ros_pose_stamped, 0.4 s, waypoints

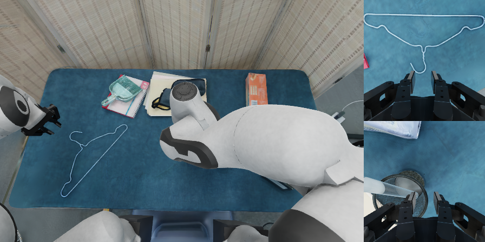R 407 4 101, 0 0 -100, -82 57 0, 31. L 376 505 192, 0 0 -100, -84 54 0, 28. Camera 119 -10 873, 41 3 -91, 5 -100 -2
right_pose: {position: {x: 0.4068, y: 0.0042, z: 0.1007}, orientation: {x: 0.466, y: -0.885, z: 0.000, w: 0.001}}
right_gripper: {position: 0.0314}
left_pose: {position: {x: 0.3755, y: 0.5052, z: 0.1916}, orientation: {x: 0.482, y: -0.876, z: 0.001, w: 0.000}}
left_gripper: {position: 0.0276}

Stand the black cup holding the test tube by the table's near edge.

right_pose: {position: {x: 0.4069, y: 0.0048, z: 0.0911}, orientation: {x: 0.466, y: -0.885, z: 0.002, w: -0.001}}
right_gripper: {position: 0.0310}
left_pose: {position: {x: 0.3756, y: 0.5051, z: 0.1915}, orientation: {x: 0.482, y: -0.876, z: 0.002, w: 0.000}}
left_gripper: {position: 0.0281}
